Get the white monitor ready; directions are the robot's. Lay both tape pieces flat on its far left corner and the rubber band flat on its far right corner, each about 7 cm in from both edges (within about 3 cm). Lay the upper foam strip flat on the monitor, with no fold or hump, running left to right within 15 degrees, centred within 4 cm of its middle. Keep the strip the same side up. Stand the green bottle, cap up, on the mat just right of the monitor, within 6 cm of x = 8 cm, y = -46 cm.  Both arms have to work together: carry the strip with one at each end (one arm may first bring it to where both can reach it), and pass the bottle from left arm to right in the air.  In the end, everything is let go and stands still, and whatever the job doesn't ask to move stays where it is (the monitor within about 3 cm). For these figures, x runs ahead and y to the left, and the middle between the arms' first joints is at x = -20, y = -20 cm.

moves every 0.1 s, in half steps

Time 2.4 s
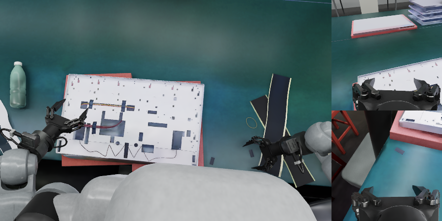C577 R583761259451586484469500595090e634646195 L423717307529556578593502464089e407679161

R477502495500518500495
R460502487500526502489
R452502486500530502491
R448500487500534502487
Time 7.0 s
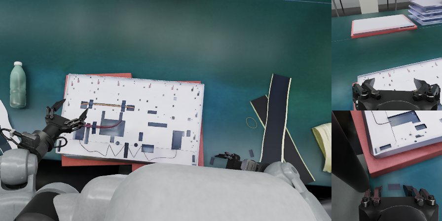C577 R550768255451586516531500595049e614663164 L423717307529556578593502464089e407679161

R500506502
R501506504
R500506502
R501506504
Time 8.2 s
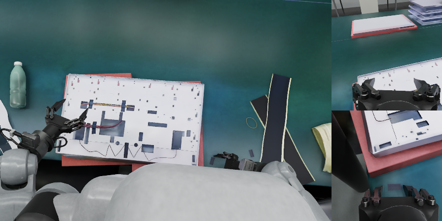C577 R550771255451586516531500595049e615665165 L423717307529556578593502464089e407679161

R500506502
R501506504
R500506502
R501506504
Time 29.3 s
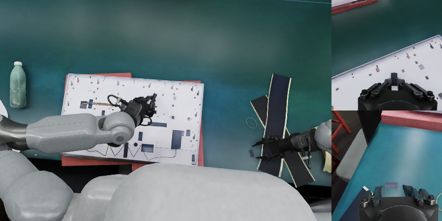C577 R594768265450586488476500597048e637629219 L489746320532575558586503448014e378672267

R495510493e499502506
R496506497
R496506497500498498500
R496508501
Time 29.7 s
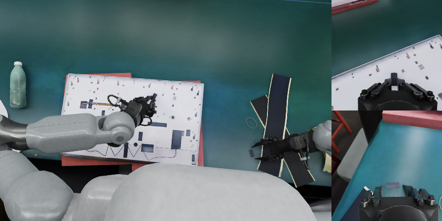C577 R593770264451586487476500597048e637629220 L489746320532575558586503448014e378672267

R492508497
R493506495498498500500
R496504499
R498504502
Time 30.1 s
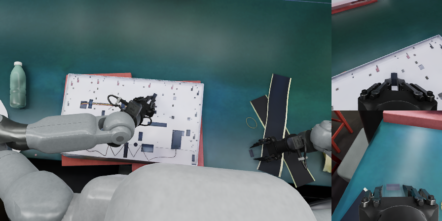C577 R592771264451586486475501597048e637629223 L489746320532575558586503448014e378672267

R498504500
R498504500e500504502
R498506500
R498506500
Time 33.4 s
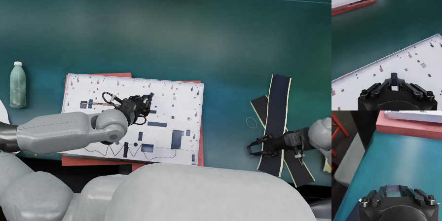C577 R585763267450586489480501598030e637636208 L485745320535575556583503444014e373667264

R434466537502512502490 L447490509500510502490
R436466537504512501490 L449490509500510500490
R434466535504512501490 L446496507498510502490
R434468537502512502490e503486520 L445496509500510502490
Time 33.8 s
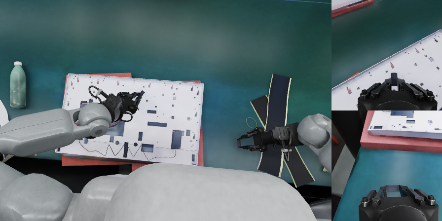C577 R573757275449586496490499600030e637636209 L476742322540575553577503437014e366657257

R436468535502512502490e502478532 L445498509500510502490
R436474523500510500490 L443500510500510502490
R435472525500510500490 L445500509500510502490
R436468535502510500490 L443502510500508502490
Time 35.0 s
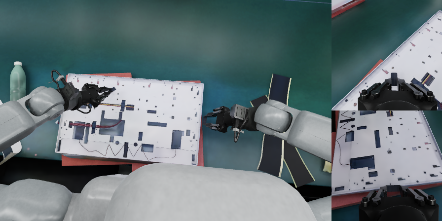C577 R537744295450586513520496598030e633623241 L446742326550576541559504420014e358639240

R429492528502510500490 L443500512500508502490
R429496526500510500490 L443500512500508502490
R429496526500508500490 L443498514500510500490
R429498526500508500490 L441500512500510500490
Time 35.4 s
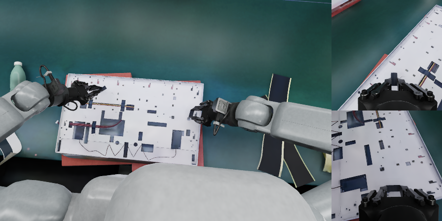C577 R524743302452586519529496596030e627624255 L437742327554576537552504415014e358637237

R429498528500510500490 L439500514500508502490
R429498528500510500490e448498582 L441500512500508502490
R429498530502510500490e442496580 L443498514500510502490
R430498532502508500490 L441500512500510502490
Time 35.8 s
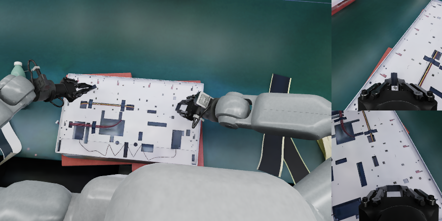C577 R511742309454585523538495592030e618624270 L427742329556577532545504411014e357637236

R429498530502510500490 L441500514502508502490
R430498532502510500490 L443502512500508502490
R427498530500510500490e430502566 L445508509500508502490
R434500531502510500490e428496562 L451512513500506500490
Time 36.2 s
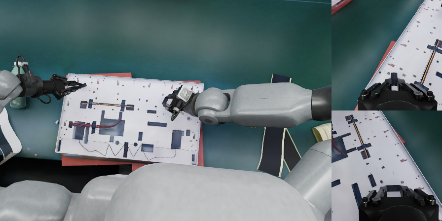C577 R500742314456585527546496589030e609627280 L418742331557577529540505408014e358637237

R454500520 L469512506
R463510513502502500490 L476518503
R470520514 L482524498
R469520512500502500490 L483526496
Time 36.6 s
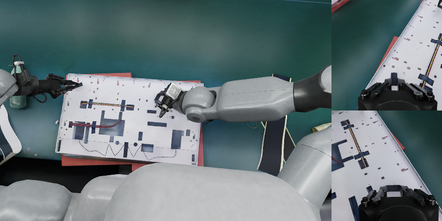C577 R491744319457585530548494587030e599628287 L412745332558577529539505408014e358638239

R475516511e465504523 L485522496500502502490
R483516506e472500518 L492518497
R493518505 L494514499
R496516503 L498512498
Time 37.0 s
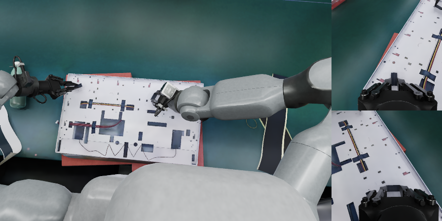C577 R488747320457585530549494587030e595629290 L411748332557577528538506408014e358639240

R498516500 L497510496
R498514500 L497510496
R498512502 L496510497
R498512502 L497510496
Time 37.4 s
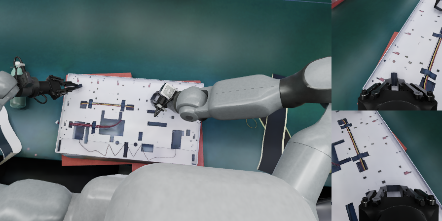C577 R488749320457585530549494587030e594631291 L411749332557577529538506408014e358640240

R498512502 L497510496
R500508500500502500514 L498506498498500500514
R500504500500502500511 L498504498498500500510
R500502498500500500509 L497502496500500500508
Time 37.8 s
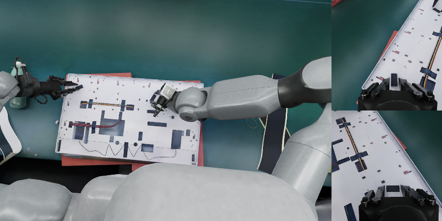C577 R488750320457585531549494587039e594631291 L411750332557577528538505408023e358640241

hold
hold
L497502496
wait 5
R506484497 L498490498
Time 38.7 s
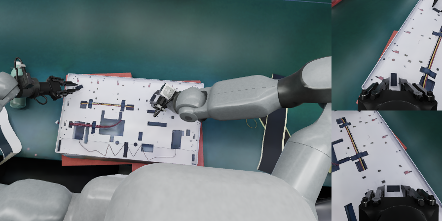C577 R488750320457585530549494587039e594631291 L411750332557577528538506408023e358639240

R509470495 L494478497
R531462494500500498500 L503466496500496500500
R550460493 L516460496500492498500
R566476493500500498500 L535472493500492498500
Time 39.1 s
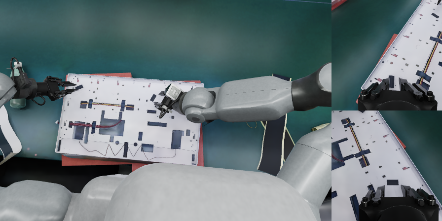C577 R494744317457586529548494588039e600626287 L412745330556577530542505409023e357637236

R574490492498498498500 L543486492502490500500
R578498492 L553494491502490498500
R578498494e546468455 L552500485498490498500
R576498492500500498505e542468454 L550502485498490498500
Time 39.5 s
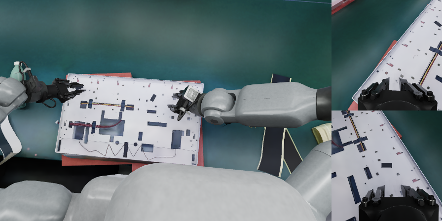C577 R507744314457586527546495589040e610621278 L421744329554577535549506413023e357636235

R576498492499498496505 L550500485500492498500
R576498494500500498505 L548502485498492498500
R575498490498500498500 L549502487498490498500
R575498490 L551502487500490498500
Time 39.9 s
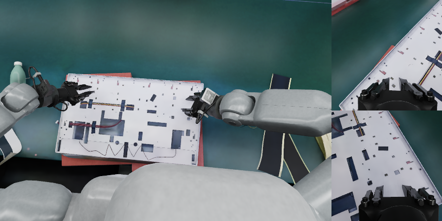C577 R521745311458587524544496590044e618617268 L429744327551576539556505417023e357636235

R576498494500500498500 L554502483500490498500
R574500492 L554502485498490498500
R574500494500500500500 L554500485498492498500
R574502492500500498505 L553500487500492498500
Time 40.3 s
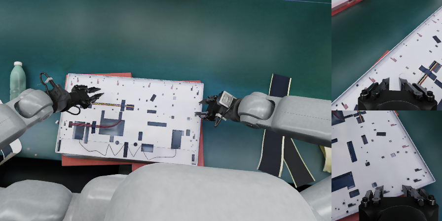C577 R534745307458588522541497591045e625616257 L438744325548576543562505422023e357637236

R576504496500502498505 L552502485500490498500
R574506494500502498500 L554502485498490498505
R576510496500502498500 L554502485498492498505
R574510494500500498500e518494453 L553500487500492498500
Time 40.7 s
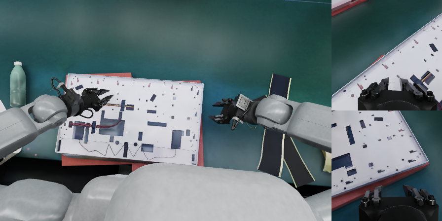C577 R548747304458589521540497592049e630615246 L448744323545576547568505427027e358640240

R574512496e514494456 L552502485498492498500
R574514496500500498500 L552502483498492498500
R574518494 L552502485500490498500
R572518494500500498505 L552502483498490498500e509540519
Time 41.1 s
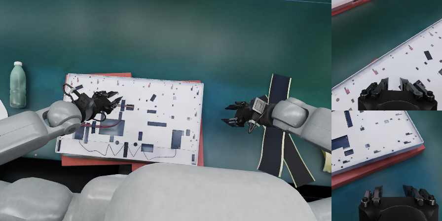C577 R561751301459589519538498593049e632615239 L457745321542576550574504433028e360645244

R572520492498500498505 L554502483498492498500e511544519
R572522494500500498505 L553500489500492498500
R572524494500500498500 L551500487500490498500
R569524491 L551500487500490498500
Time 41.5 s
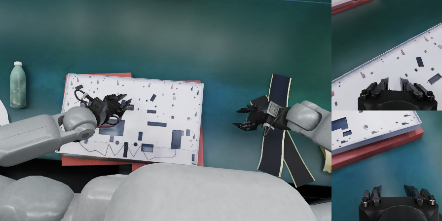C577 R574755299459590517536499593054e634616234 L466745319538575554579504439028e362653249

R572524492500500498500 L553500487500492498500
R572524492498500498500 L553500487498492498500
R572524492497500496500 L553500487498490498500
R565524491e508524473 L549498489500492498500
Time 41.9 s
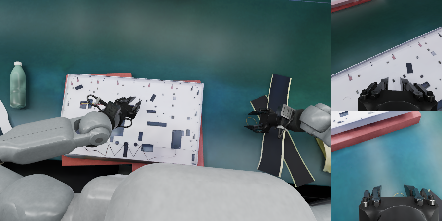C577 R587760296460590515534500594054e635618231 L475746317534576556583503445028e367662254

R555522489500500498500e510528468 L543500488500494498500
R542516496 L531500492500494498500
R526508501 L522498495
R522508499500500500505 L518498498
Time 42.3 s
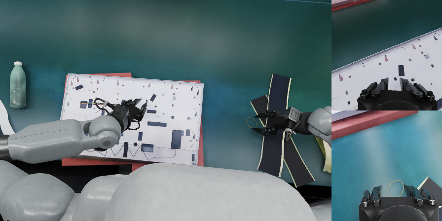C577 R594763295460590515534500594055e636621227 L480746316533575557585503448028e370667257

R522508497498500500505 L518498498500496500500
R526510499e504520483 L518500498
R520506501e505520479 L518500496
R516504502502502500500 L512500498500498500500
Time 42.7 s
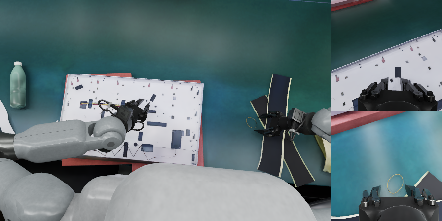C577 R597764294460591514534501594058e636623226 L482746315531575558586503449028e373670259

R514504502 L510500499
R512502502 L512500498e508500513
R512504500 L510500499500498498500e506500513
R512504500 L510498501
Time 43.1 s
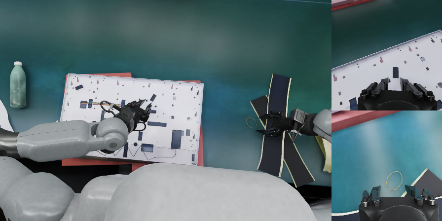C577 R599765294460591514534500594058e637624225 L484746315531575558587502451028e374671261

R512504500500500498500 L508500501
R508502501 L504498501
R504500503e501508492
R503498504e503510490
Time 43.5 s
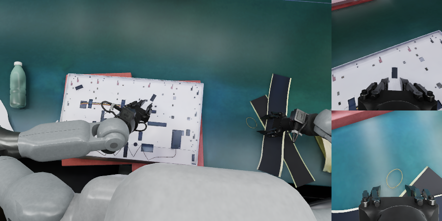C577 R600765293461591513533500594058e637624225 L485746315531575558587502451028e374671261

R503498504
R503498504
R501498504
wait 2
L503504504
L505508505
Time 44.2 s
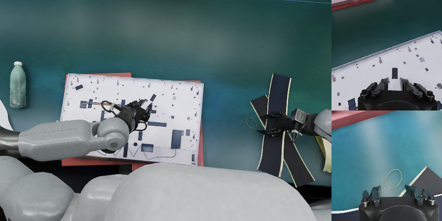C577 R600765294461591514534500594058e637625224 L485746315531575558587502451028e374672262

L507510507
L505506505
L505506505
L505506507
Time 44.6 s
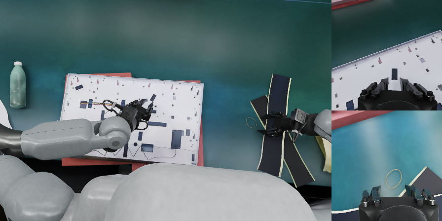C577 R600765294461591514534500594058e637625224 L485747316531575558587502451028e375672262

L505508507
L503506506
L505506505
L507508507
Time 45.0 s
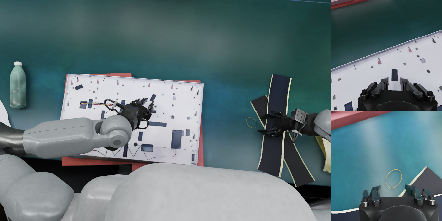C577 R600765294461591514534500594058e637625224 L486749317531575558587502451028e376673263

L507508507e510500515
L503506506e506498513
L503506506
L505508505
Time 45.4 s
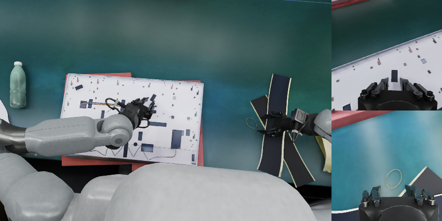C577 R600765294461591514534500594058e637625224 L487750318531575558587502451028e377673265

L507508507
L505506505
L504504503
L503504504
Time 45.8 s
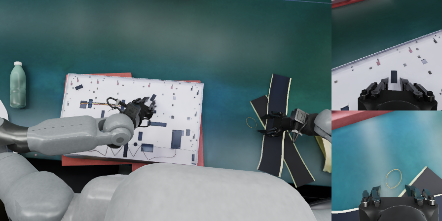C577 R600765294461591514534500594058e637625224 L488751319531576558587502451028e378674265

L503506504
L503506504
L504506501
L502506500
